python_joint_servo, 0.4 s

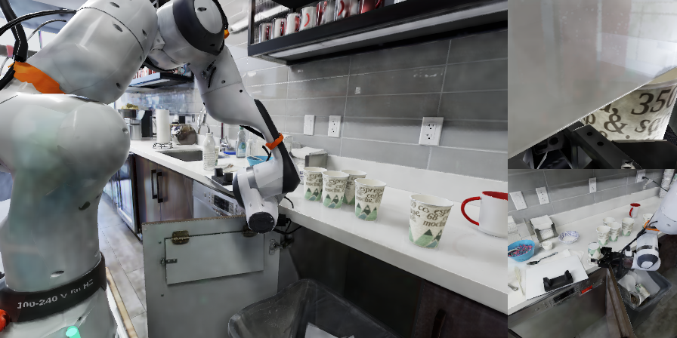R joints 30 39 -21 -128 148 93 -163, 642 244 44, 69 72 4, -72 69 -3, 78. Camera 4 -441 297, 63 75 -21, 77 -64 3
arm.servo_j([0.524, 0.673, -0.372, -2.227, 2.589, 1.630, -2.842])
arm.gripper.move(0.078)

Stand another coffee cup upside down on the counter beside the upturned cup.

arm.servo_j([0.587, 0.679, -0.437, -2.240, 2.601, 1.615, -2.790])
arm.gripper.move(0.088)
